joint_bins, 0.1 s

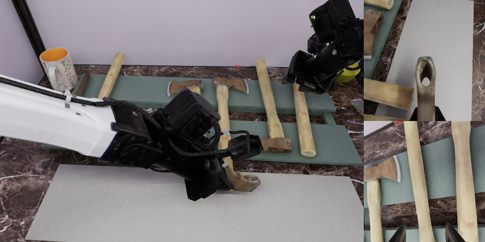R joints 25 108 85 -32 2 36, 457 -228 142, 54 17 -82, -18 -93 -31, 46. L joints -65 103 65 -10 8 10, 175 -39 108, 14 -67 -73, -98 -20 0, 15. Camera -120 30 562, 71 4 -70, 5 -100 -1

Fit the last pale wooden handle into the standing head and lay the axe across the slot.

126 133 124 150 137 117 128 135 125 114 138 149 141 0
